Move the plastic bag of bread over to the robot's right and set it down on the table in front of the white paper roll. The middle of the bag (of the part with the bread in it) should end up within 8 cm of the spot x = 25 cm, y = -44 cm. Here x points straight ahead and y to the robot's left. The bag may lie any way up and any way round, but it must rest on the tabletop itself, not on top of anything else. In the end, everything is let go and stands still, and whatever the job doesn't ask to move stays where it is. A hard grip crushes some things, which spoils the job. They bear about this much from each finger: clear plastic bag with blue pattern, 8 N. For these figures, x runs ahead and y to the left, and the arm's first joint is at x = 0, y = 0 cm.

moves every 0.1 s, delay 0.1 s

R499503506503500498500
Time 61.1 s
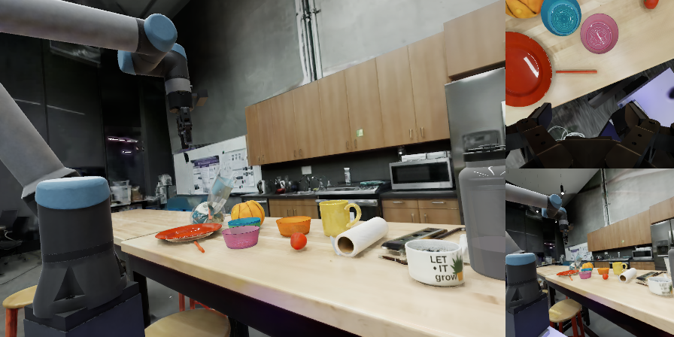C498 R452472451504600502537500407085

R497505513506500496500
R495510523512500492500
R493513530516500490500
R491517536519501488500
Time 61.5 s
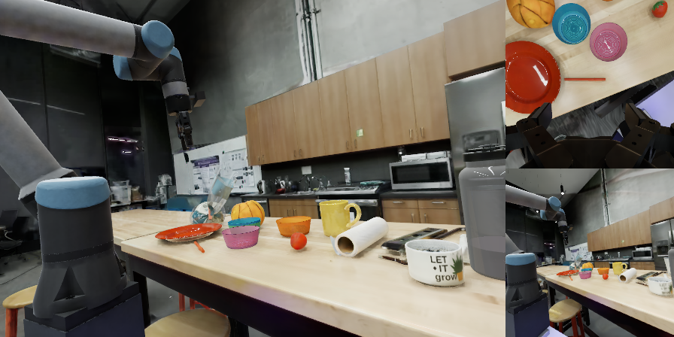C498 R451474459513598514537509407085

R490518540520501488500
R490519541521501487500
R490519541521500487500
R490520540520500488500
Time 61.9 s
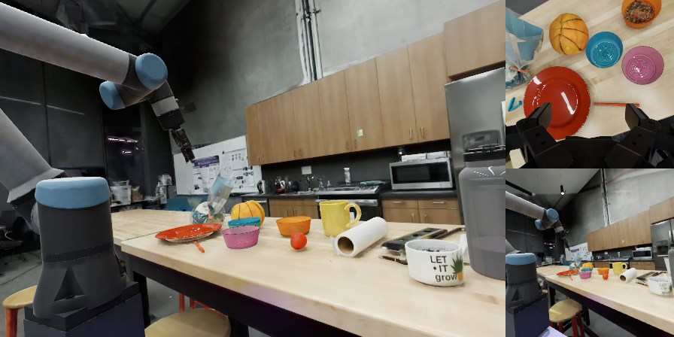C498 R448480474529587539539527412085

R491521540518500489500
R492523541517500490500
R492525541516501490500
R492527542515501490500
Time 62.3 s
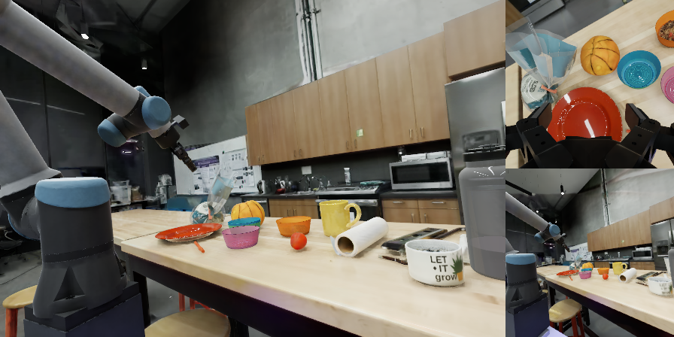C498 R446487489540571558544541420085

R492528543514501491500
R493531547512500492500
R494534549512500492500
R495537552509500493500
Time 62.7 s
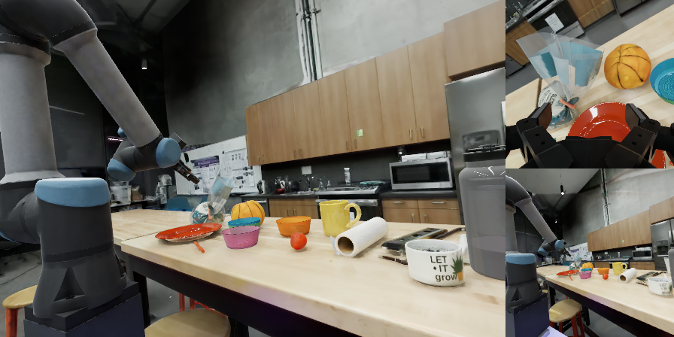C498 R444497507548554569548549428085

R496539553508500495500
R497535548504500497500
R498533541503500499500
R499523528
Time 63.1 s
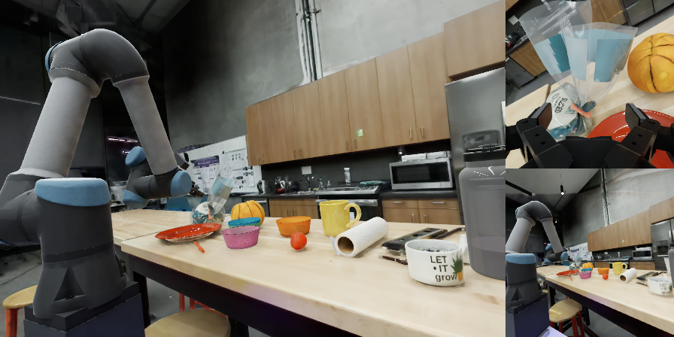C498 R443509524551546573551552431085

R500518521
R499509509
R499506504
R499502499
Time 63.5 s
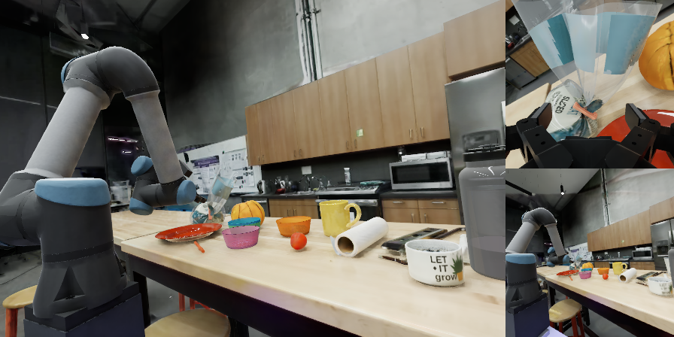C498 R443513530550546573551553432085

R499502499
R499502499
R499502499
R500502499
hold
R504507508499501500500
R508513517499502500500
R514521531499503500500
R518526537500504500500
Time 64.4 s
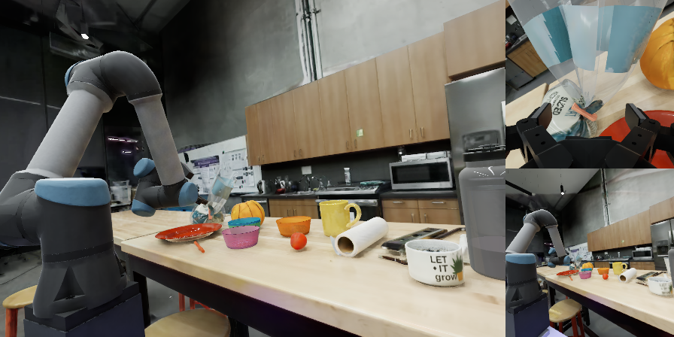C498 R445517535552547572549552430085

R519525537500504500500
R518522531
R517518527
R519518525
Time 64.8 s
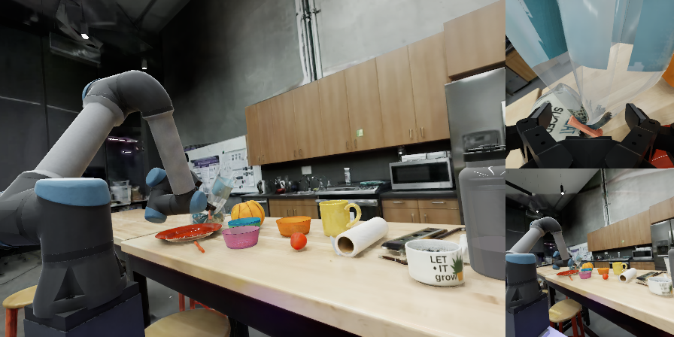C498 R452525547554547570547552429085

R517515521
R515512517
R509507510
R505503505
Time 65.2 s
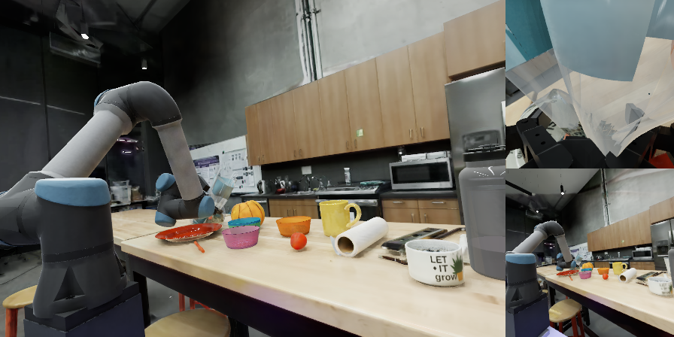C498 R457530554554547570547552429085

hold
hold
hold
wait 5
R500500500500500500460
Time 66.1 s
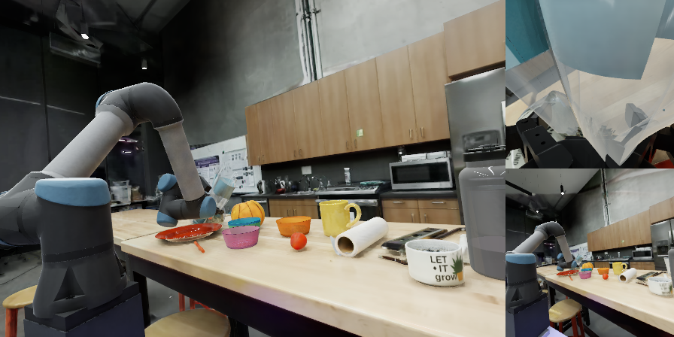C498 R457530554554547570547552429085

R500500500500500500460
R500500500500500500460
R500500500500500500460
R500500500500500500468
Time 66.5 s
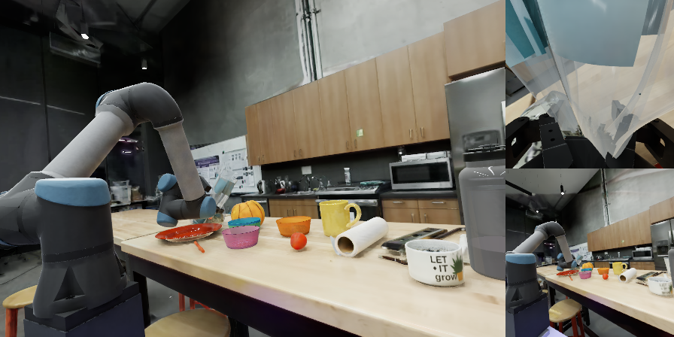C498 R457530554554547570547552429040

R500500500500500500482
R500500500500500500495
hold
hold
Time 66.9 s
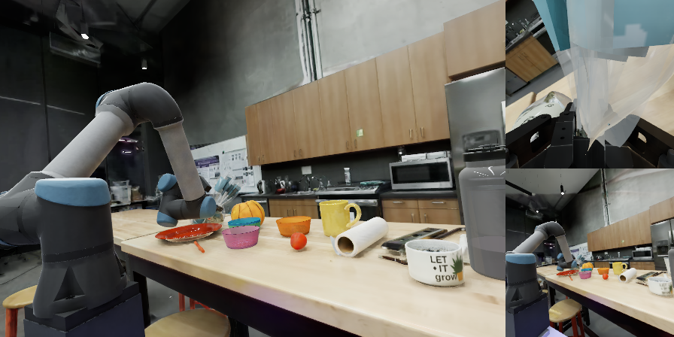C498 R457530554554547570547552429022

hold
R498497502498498495500
R497494504495496491500
R494490508492492483500
R492487511490490479500
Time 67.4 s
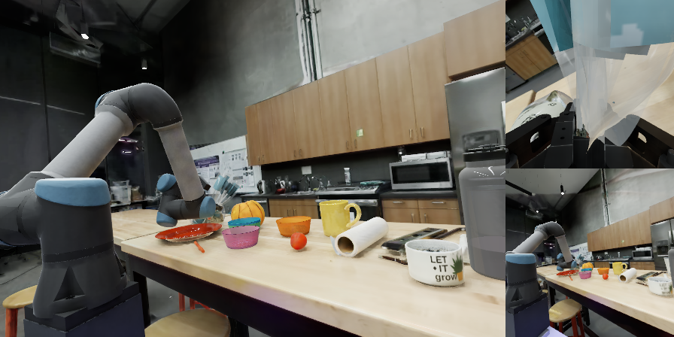C498 R456528555556545570555543428022

R489483514488487475500
R488481515486487474500
R487480516485486473500
R487479516485487472500
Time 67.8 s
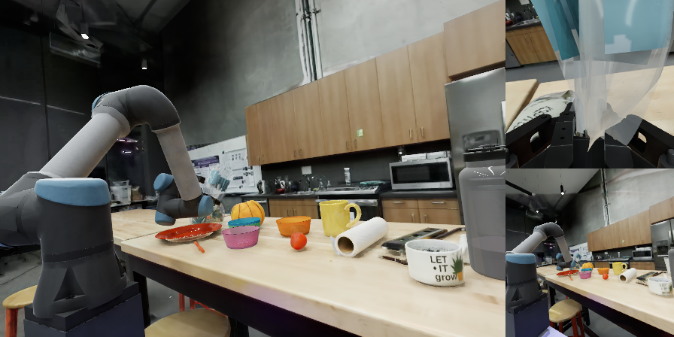C498 R453522560558538572575510435022

R487479516484487473500
R487478516483488473500
R486476516482488474500
R486472516482488474500
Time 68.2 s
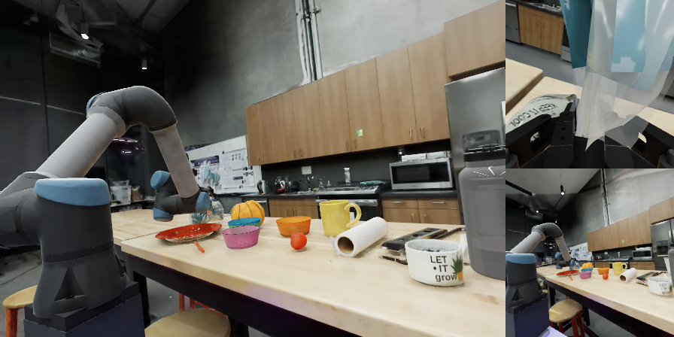C498 R448516566558535573581469450022

R487465515482488474500
R487459515482488473500
R490447511485490477500
R493440507488492480500
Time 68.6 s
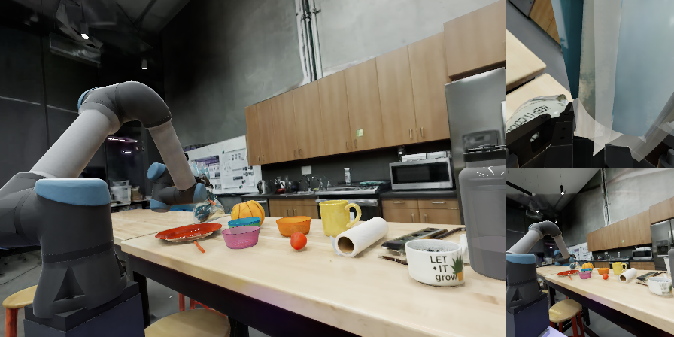C498 R444504572558533574571435473022

R496436503491494485500
R496439502492494486500
R497449501494496490500
R497459500496497492500
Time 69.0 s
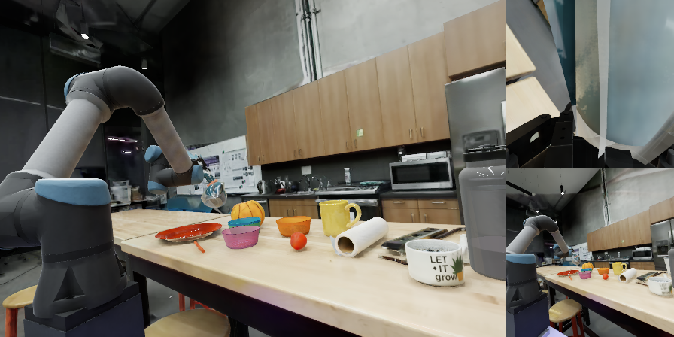C498 R444484573558532575560421487022

R497476500499498496500
R497486500
R498493500
R499494499
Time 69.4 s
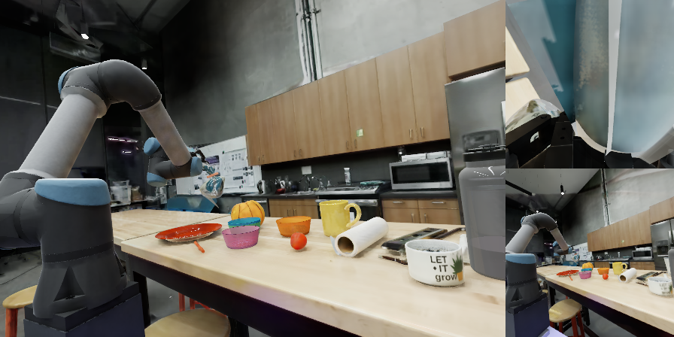C498 R443479573558531575558419489022

R499494499
R499494499
R499496499
R499497499
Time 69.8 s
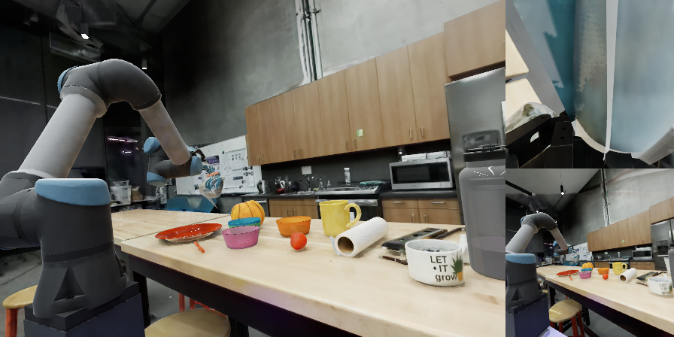C498 R443478573558531575558419488022

R499498499
hold
hold
R505498492500503500500
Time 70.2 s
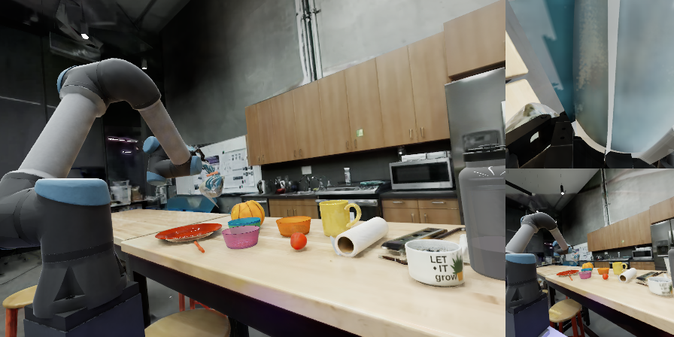C498 R443478573558530575558419488022

R510495484500505500500
R518491470499508500500
R524489462499509500500
R532487450500513500500
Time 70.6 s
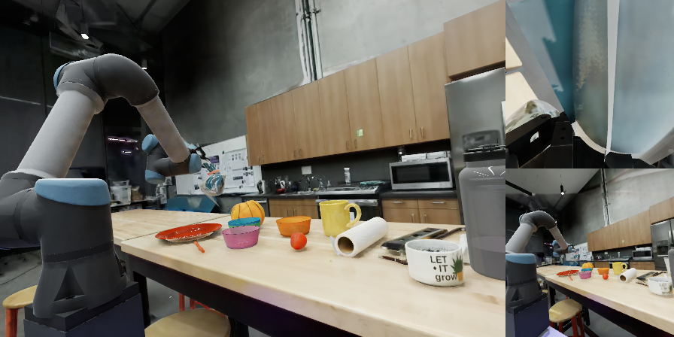C498 R448475564564531570556419484022

R536486444500515500500
R540487437500519500500
R541489436500520501500
R540493436500521501500
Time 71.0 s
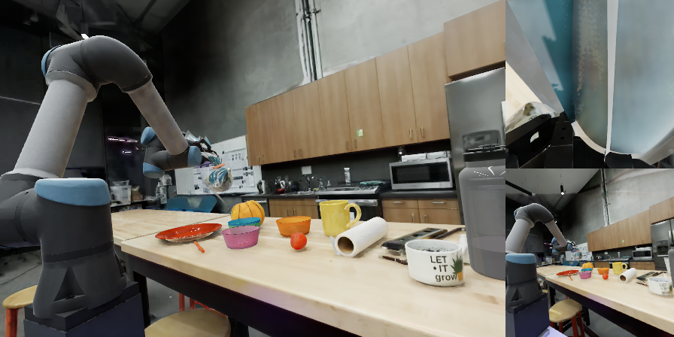C498 R462470542578531555552419472022

R539495438500521501500
R537498441500522500500
R536500444500522500500
R534502446500522500500
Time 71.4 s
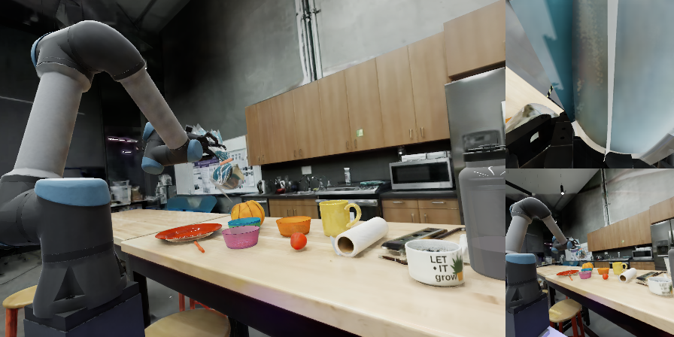C498 R475469521589531532543419459022

R533503446500522501500
R533503446500522500500
R532503446500522500500
R532503446500522500500
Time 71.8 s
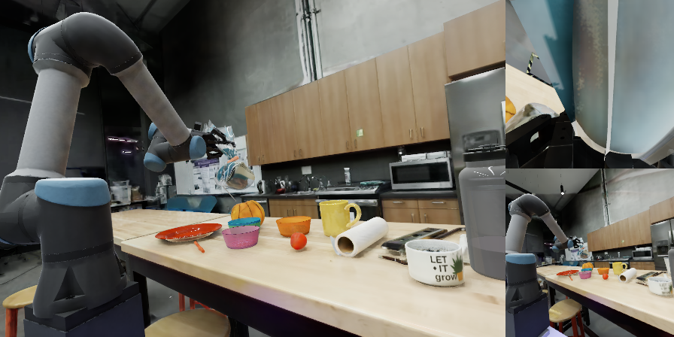C498 R486470501595531507530419449022

R532503446501522501500
R532503446500522501500
R532503446500522500500
R532502445500522500500
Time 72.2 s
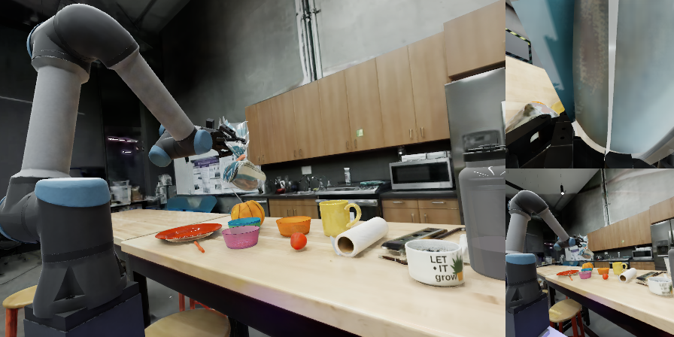C498 R498470482593532481516420443022

R532502445500522500500
R532503446500522501500
R531503446500522500500
R531502446501521500500
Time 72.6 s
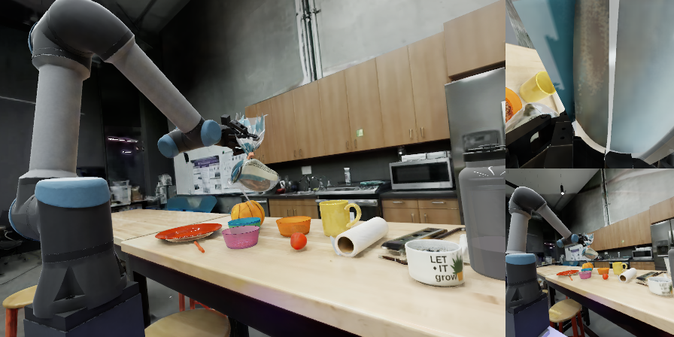C498 R509472462584533456500420440022

R531501446501521500500
R532501447500522500500
R532501447500522500500
R531501447500522500500
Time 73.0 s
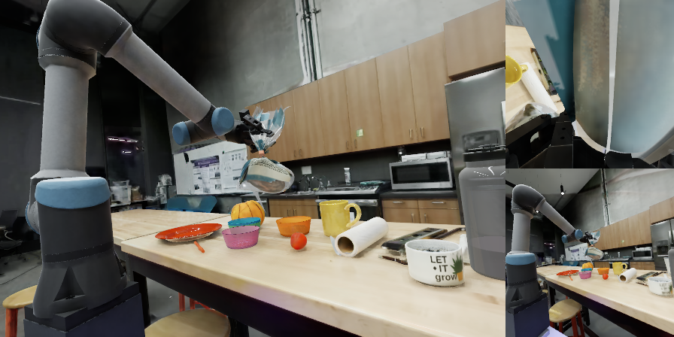C498 R520472443569533436484420442022

R531502447500522500500
R531503447500522500500
R532504447500522500500
R533507445500522501500
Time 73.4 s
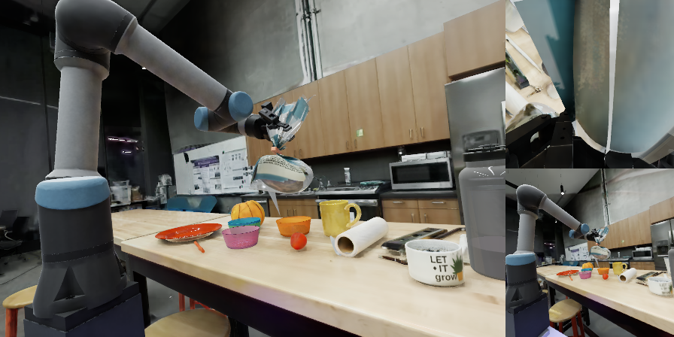C498 R531473424549533419469420448022

R533510444500522501500
R534518441500521501500
R536524439500520500500
R535532442500517500500
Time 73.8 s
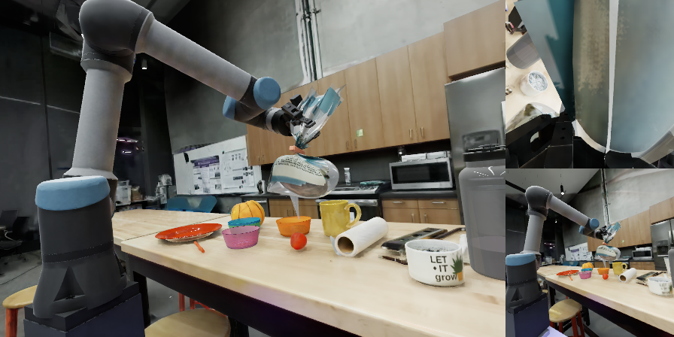C498 R543477403526533409457420458022

R532535446500515500500
R526536456501511501500
R522533463500508501500
R516526474500504501500
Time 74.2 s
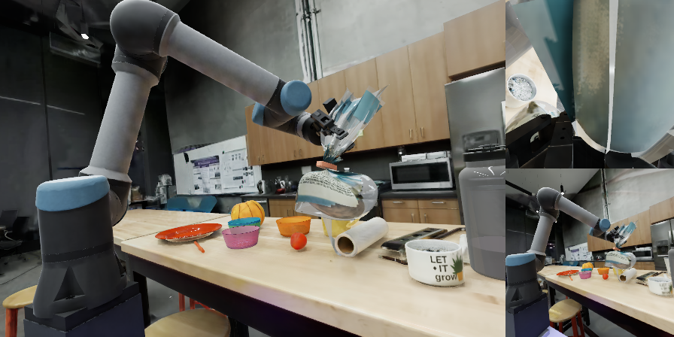C498 R553488386512534407451420465022

R512521479500503500500
R506513489
R503508495
R501504499
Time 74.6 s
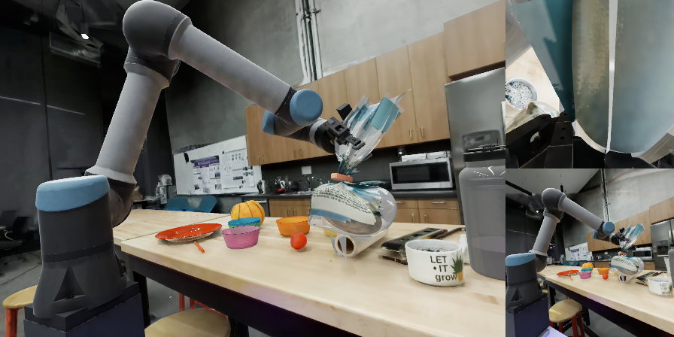C498 R556493381510534406450421466022

R501504499
R500504499
R500504499
R500503499
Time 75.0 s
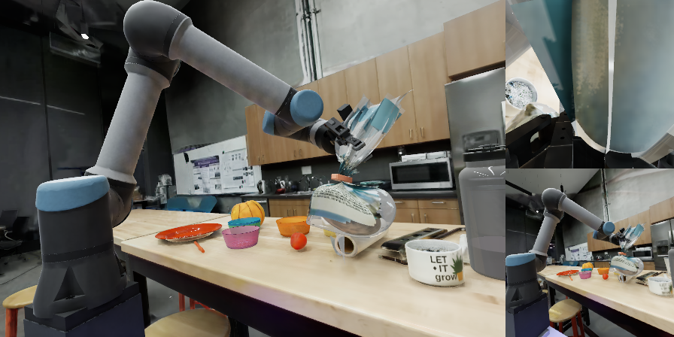C498 R556493381510534406450420466022

R500502499
hold
hold
R502510500
R503518499
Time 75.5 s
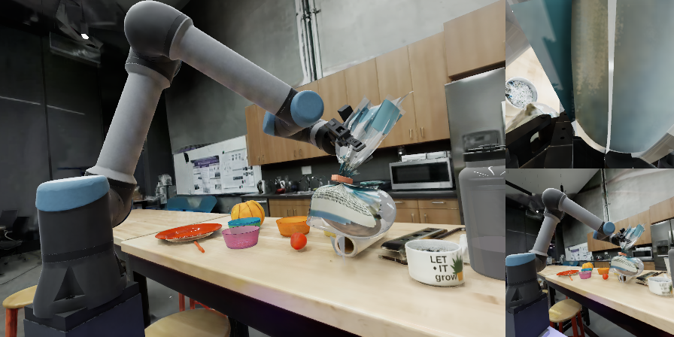C498 R556494381510534406450420466022

R504526498
R503526498
R495522497501503493500
R486516497502506486500
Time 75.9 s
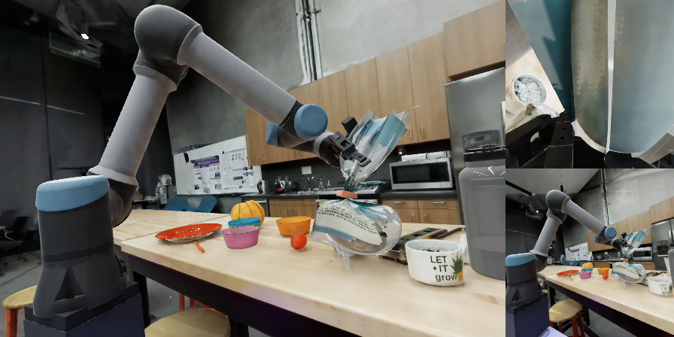C498 R557503380510534406449421466022

R474507495503510476500
R468501494504511471500
R463499492504512467500
R462501491505512467500
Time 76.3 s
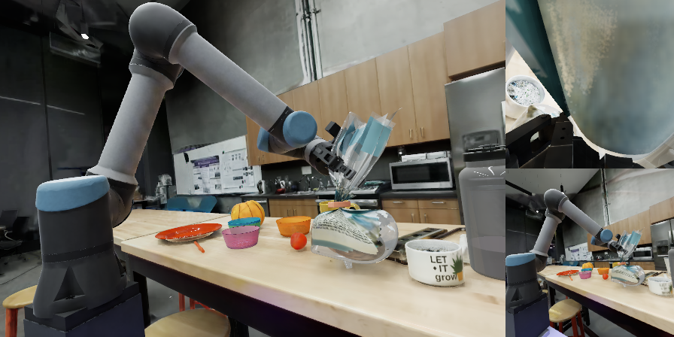C498 R546506378509535407422445472022

R462505488505513467500
R463507485506513468500
R465510484505512469500
R466511484505512470500
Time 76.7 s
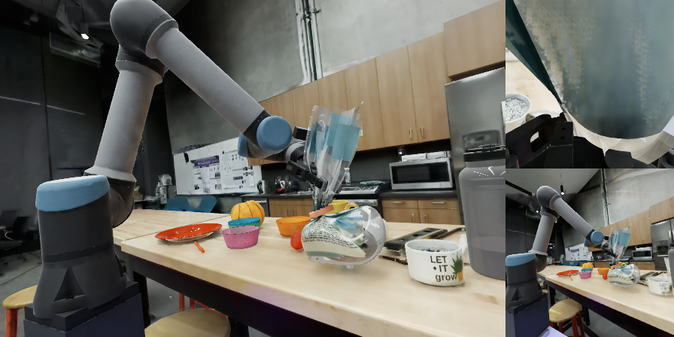C498 R533509373509538408403482484022

R470513486505511473500
R472514486505511475500
R476516488505510477500
R476517489504510477500
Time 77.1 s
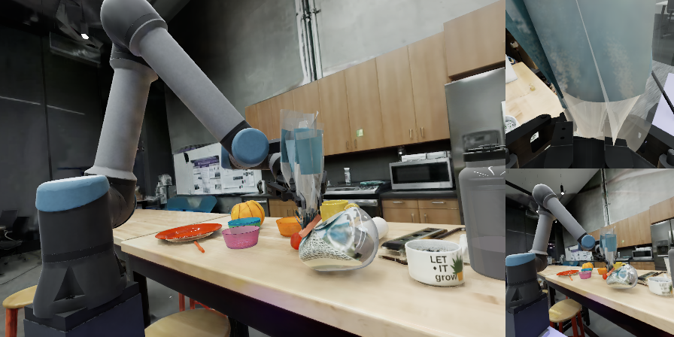C498 R522515368508540409401515497022

R482513492504508481500
R486510494503506486500
R494505496502503493500
R497502498
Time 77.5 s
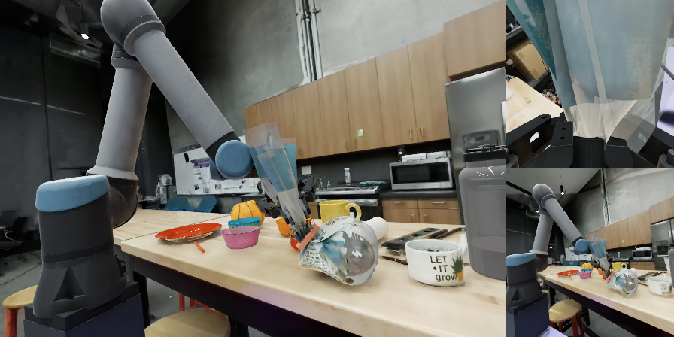C498 R517519366509542410406533506022

hold
hold
R499501500500501500540
R499502501500501499540
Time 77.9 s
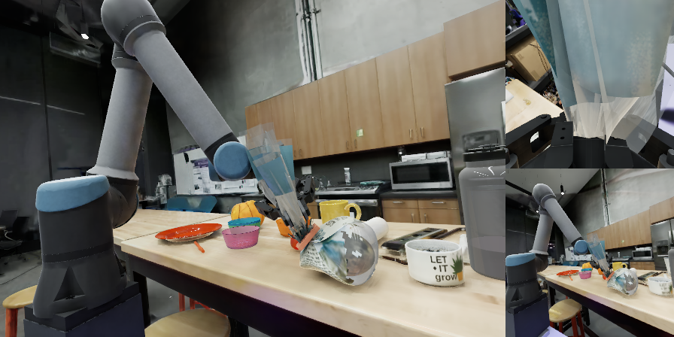C498 R517519366509542410406533507024

R499506501500502495540
R499509502501503492540
R498514502502505489537
R498516503502506488527
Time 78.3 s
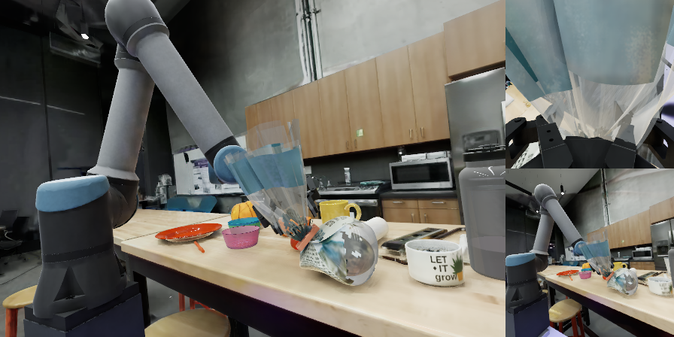C498 R517522366509543410410541511070

R497517503502506487515
R498516503502506487500
R497506512502504492500
R497496522501502496500
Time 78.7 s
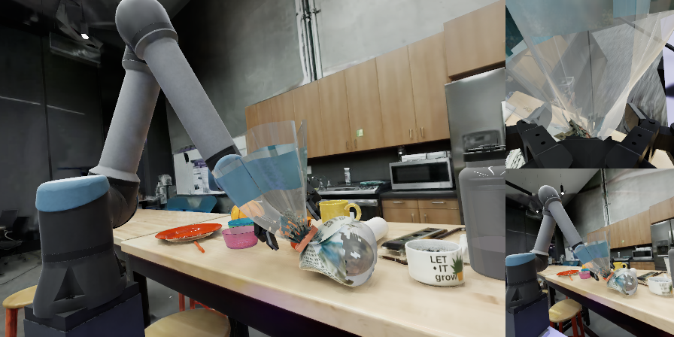C498 R516528367508544410418554519085

R496484539
R496478548
R496471555
R496468555
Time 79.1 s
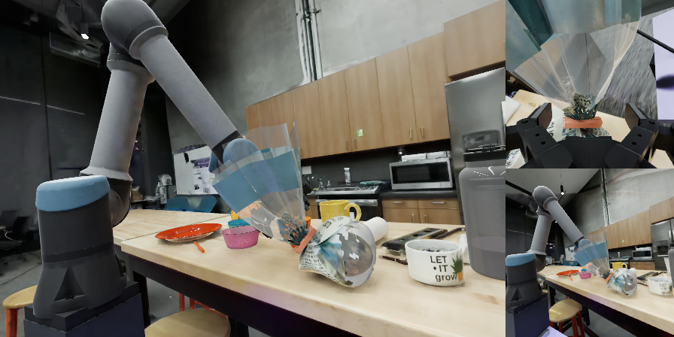C498 R514521383508544410418554519085

R497468552
R496470548
R497477535
R498483526
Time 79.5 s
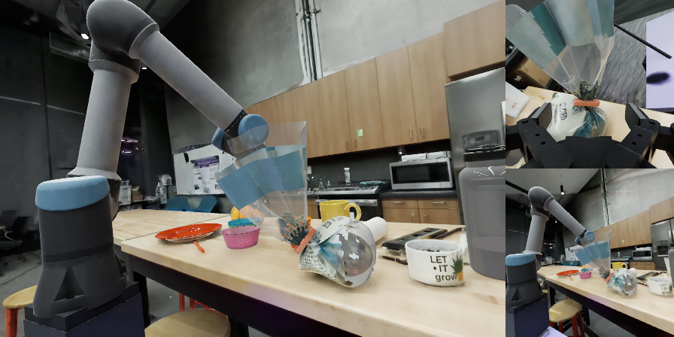C498 R512511400508544410418554519085

R500491512
R501495506
hold
R500498501
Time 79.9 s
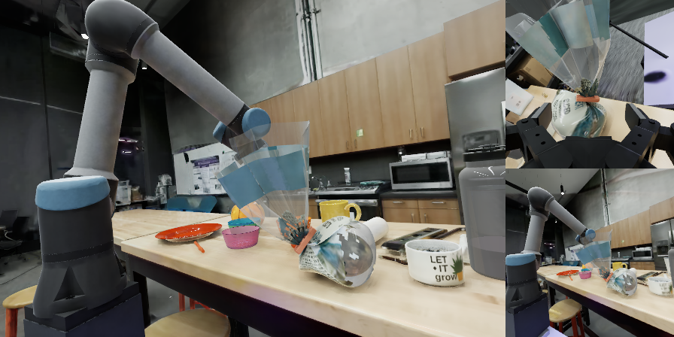C498 R512509402508544410418554519085

R500498501
R500498501
hold
hold
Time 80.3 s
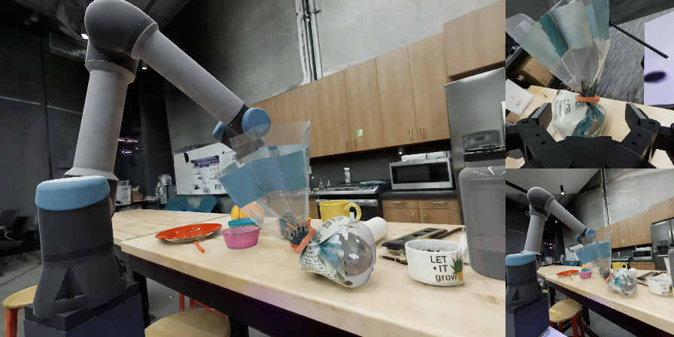C498 R512509402508544410418554519085

hold
hold
hold
hold
